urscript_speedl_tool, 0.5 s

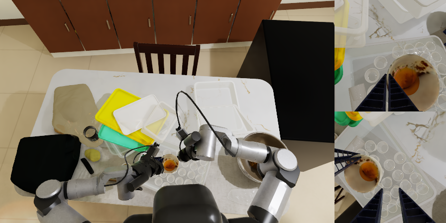R 68 1034 274, -26 96 13, 83 15 54, 31. L -45 1091 276, 50 68 53, 81 -16 -56, 6. Camera 1215, -2 90 44, 100 2 0

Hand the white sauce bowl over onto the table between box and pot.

speedl(in_tool([0.000, 0.000, 0.000, 0.00, 0.00, 0.00]), a=5) # right
rq_move(181) # right
speedl(in_tool([-0.001, 0.000, 0.000, 0.00, 0.00, 0.00]), a=5) # left
rq_move(255) # left
